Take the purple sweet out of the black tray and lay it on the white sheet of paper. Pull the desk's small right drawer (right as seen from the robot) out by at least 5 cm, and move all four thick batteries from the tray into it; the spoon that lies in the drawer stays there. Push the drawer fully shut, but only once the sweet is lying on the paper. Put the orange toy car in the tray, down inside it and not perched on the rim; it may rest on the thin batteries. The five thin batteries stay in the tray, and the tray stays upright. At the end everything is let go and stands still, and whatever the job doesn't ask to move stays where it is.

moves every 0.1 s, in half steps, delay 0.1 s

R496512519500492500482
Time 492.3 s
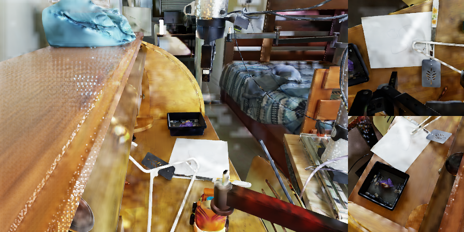C523 R524550431500600506478506403082e640452418

R495524539500484500482
R490540564502476499484
R487550584502470499493
R487554591503468498500
R485554592503466498500
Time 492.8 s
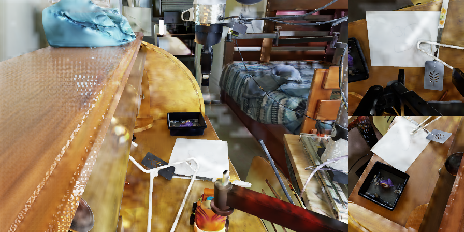C523 R524555438500600506488506401064e637452420

R483554593503464498500
R483552593503464498500
R483552593503462498500
R483552596503462498500
R480550596502462499500
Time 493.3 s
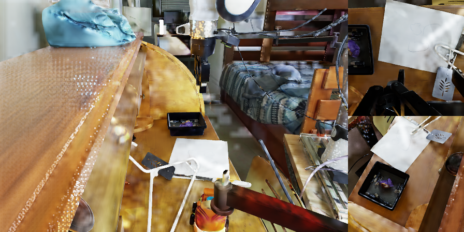C523 R522566455501600506511506401064e628453425

R478550597502464499500
R477550598503464498500
R474550597503464498500
R474550597504462499500
R473550600504462499500
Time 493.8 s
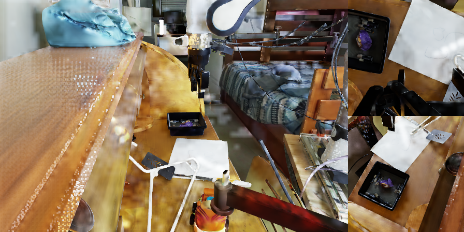C523 R520576470500600506531506405064e619455429

R475550599503462498500
R476550601503462498500
R473550600503462498500
R473552600503464498500
R474556597502466499500
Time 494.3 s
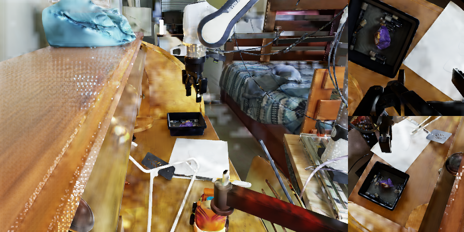C523 R518586486500600508551506414064e609460436

R475560594503470501500
R474562590503472501500
R474566583501480502500
R474562573501486502500
R475556563499492503500
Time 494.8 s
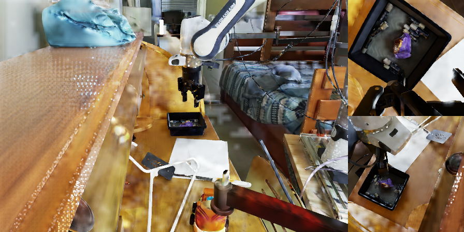C523 R517597500501600509563507423064e600466443

R478548553
R479534541
R480528535
R482522531
R483518528
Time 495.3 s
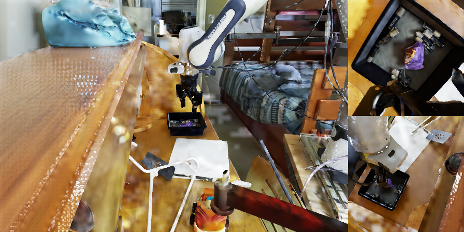C523 R515605506501600509564506423064e595471447

R485516527
R485514524
R485514524
R487514523
R487510521
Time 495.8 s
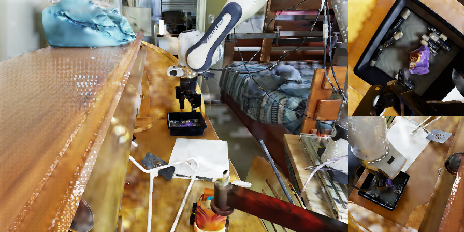C523 R515608509501600509564506423064e593473449

R487506516
R487502513
R486500512
R488498511
R488498511
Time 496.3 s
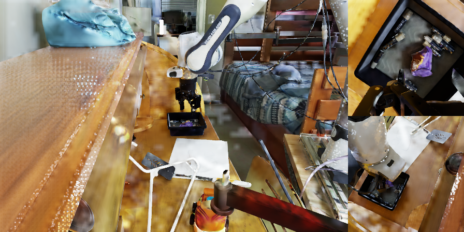C523 R514609510501600509564506423064e592474450

R491498508
R494500506
R497502502
hold
hold
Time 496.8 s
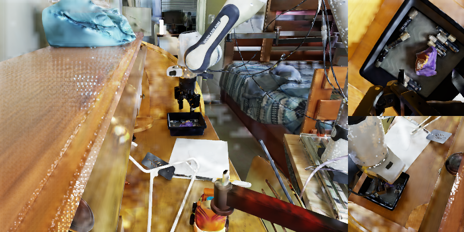C523 R513609511499600508565507424064e592474451

hold
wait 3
R502516499
R502536499
R502552499
R502558496
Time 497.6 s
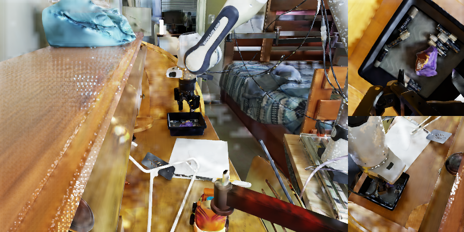C523 R513611511499600508565507424064e591475451

R501554497
R499542498
R497532499
R498524501
R498520501
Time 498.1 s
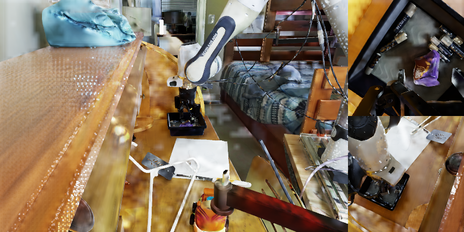C523 R514620510499600508565507424064e587480453

R498520501
R497520499
R497520499
R497516499
R497510499
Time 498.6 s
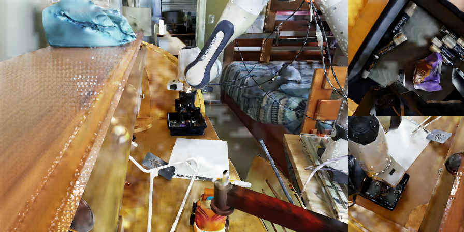C523 R514623510499600508565507424064e586481454

R497504499
hold
hold
hold
R500500500502502499460
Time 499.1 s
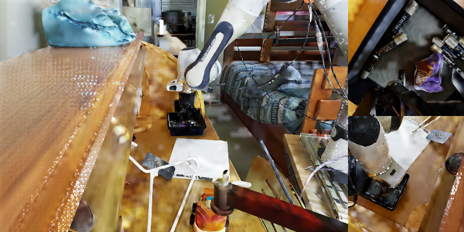C523 R513624510499600508565507425064e585482454

R500502500502502499460
R500502500502502499460
R500502500502502499460
R500500500502502499460
R500500500502500499465
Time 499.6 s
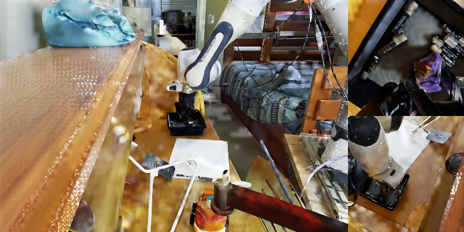C523 R513624510499600508564507424034e585482454

R502500499501500497466
R502500499501498497466
R502500499501498497466
hold
hold
R504500502
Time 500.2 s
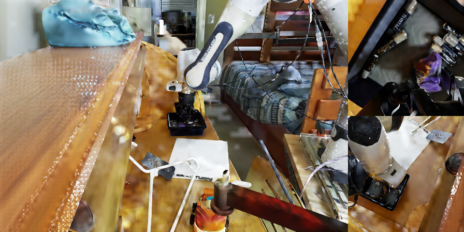C523 R513624510499600509565507424034e585482454

R504500502
R504478502
R504454502
R503416501
R504380499
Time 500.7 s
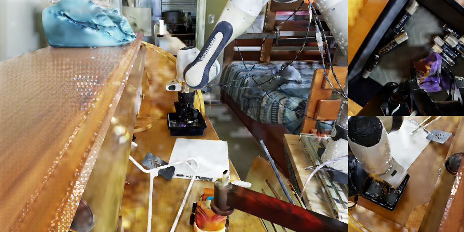C523 R513622511500600509565506424034e586481453

R507372496
R510376493
R513414491
R517450489
R517478489
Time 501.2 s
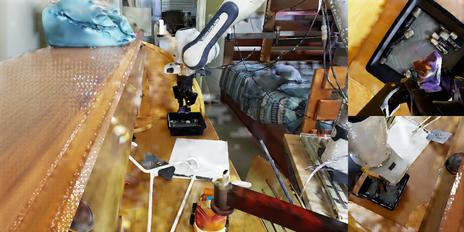C523 R511604512500600509564507424034e592474450

R518492488
R515494487
R514492488
R510490491
R508488494
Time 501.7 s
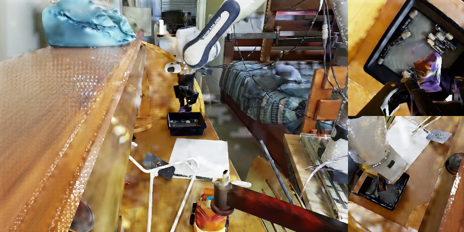C523 R513604511501600508564506424034e593473450

R503490498
R502494499
hold
R497504502
R495504503
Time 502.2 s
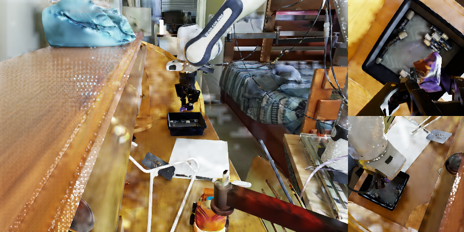C523 R514603510501600508564506424034e595471449

R495504503
R495504503
R495504503
R497504502
R497504502
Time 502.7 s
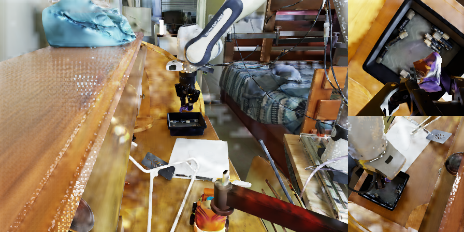C523 R514603510500600509564507424034e594471449

R497504502
R497504502
R497504502
R497504502
hold
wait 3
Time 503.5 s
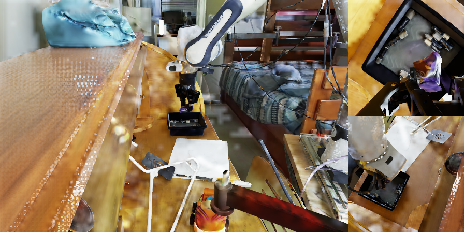C523 R514603510500600509564507424034e594472449

hold
hold
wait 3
R508498476498508501490
R512498453496514501490
R519498424494522502490
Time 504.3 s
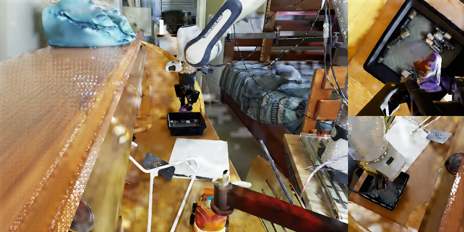C523 R513603510500600509564507424034e594472448

R525494401494528502490
R528488394492530503490
R531482389493532504490
R535480387492534506490
R537482390492534506490
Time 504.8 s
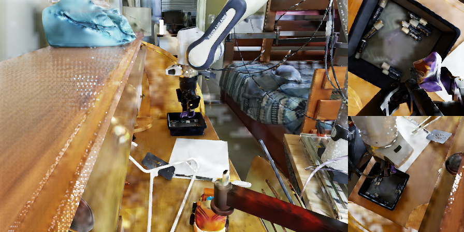C523 R515605495502600506553504416034e596469444

R539490389492536506490
R539500389491538504490
R536504396491536504490
R533528410493528504490
R529546425498518504490
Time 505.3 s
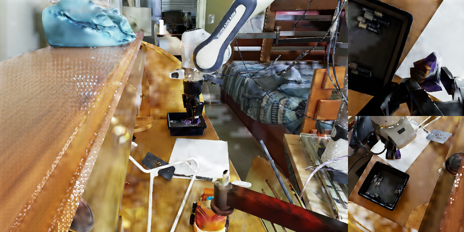C523 R519607478502600501539500408034e598466439

R528558438498514504490
R523546455499510503490
R516546467498510501490
R510542476498510501490
R507542478498510501490
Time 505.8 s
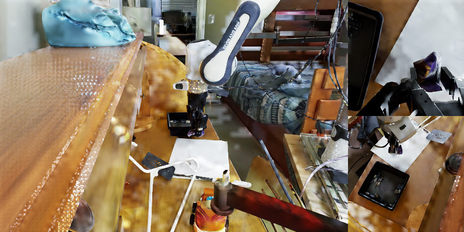C523 R522615471501600501537500407034e596467438

R507540478499508503490
R505528479499508503490
R505524482499508503490
R505518487498508501490
R505518487498508501490
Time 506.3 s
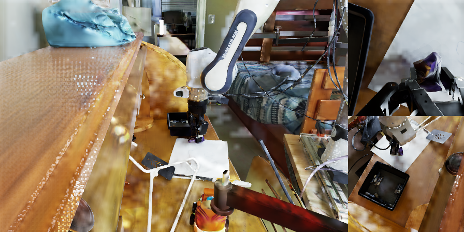C523 R522621469501600501537500407034e593469439

R505520489498510501490
R502520489499510503490
R502520489499510503490
R502516489498508501490
R502510489498508501490
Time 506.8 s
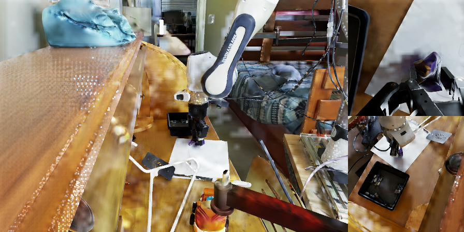C523 R523624469501600501537500407034e591471440

R500504490498508501490
R499500491499508503490
R499500491499508503490
R499500491499508503490
R502500492498508501490
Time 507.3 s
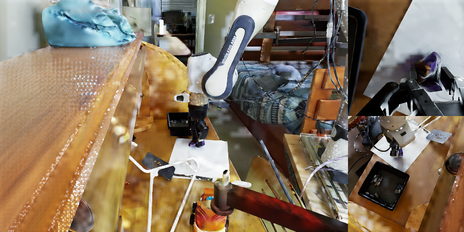C523 R522625469501600501535500406034e590471440

R503500493
R504500495
R505500497
R503500498
R503500498
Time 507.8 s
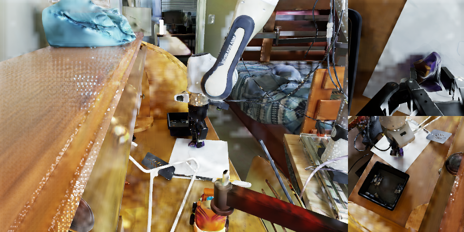C523 R522625468500600500533500406034e590471440

hold
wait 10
R503498501500498500525
R503498501500498500525
R503498501500498500525
R498496501500498500517
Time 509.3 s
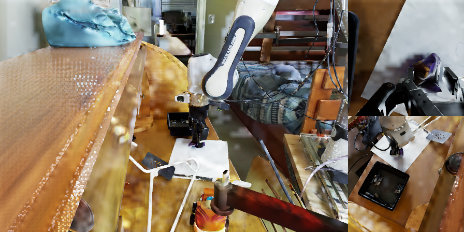C523 R523626467501600500533500406049e590471440

R495494503501498502509
R493494504
R495496503
R497498502
hold
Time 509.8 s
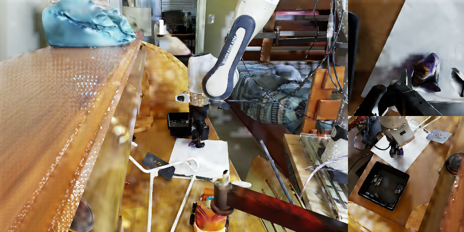C523 R523625467500600500533500406058e591471440

hold
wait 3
R499478503
R499454503
R498414504
R499380503
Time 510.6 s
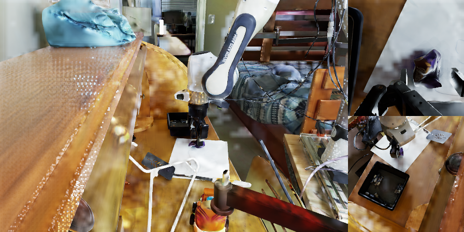C523 R521621468499600501534501406058e594469439

R491364508497504509500
R481360515493508522500
R471370522489512534500
R466382525487512538500
R457398529488512542490
